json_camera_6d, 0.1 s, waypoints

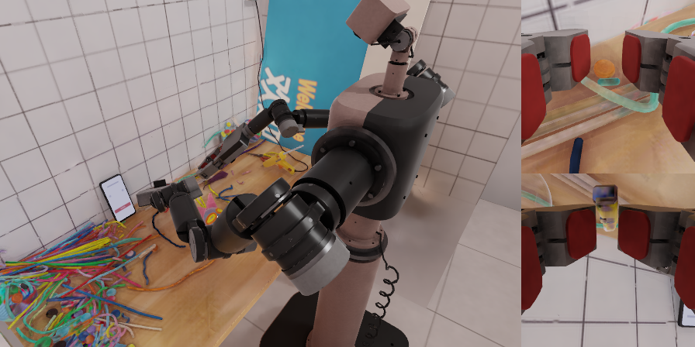R -238 -1 1276, -72 54 45, -10 56 -82, 13. L -381 59 1273, -26 -4 96, 95 -18 25, 33. Camera 788, 0 -83 -56
{"right": {"position": [-0.238, -0.001, 1.276], "rotation": [0.692, 0.633, 0.347, -0.097, 0.558, -0.824], "gripper": 0.013}, "left": {"position": [-0.381, 0.059, 1.273], "rotation": [-0.160, -0.983, -0.085, 0.951, -0.177, 0.253], "gripper": 0.033}}

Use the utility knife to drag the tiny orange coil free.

{"right": {"position": [-0.240, 0.000, 1.272], "rotation": [0.691, 0.634, 0.348, -0.096, 0.558, -0.824], "gripper": 0.012}, "left": {"position": [-0.381, 0.062, 1.272], "rotation": [-0.155, -0.985, -0.080, 0.952, -0.170, 0.254], "gripper": 0.033}}
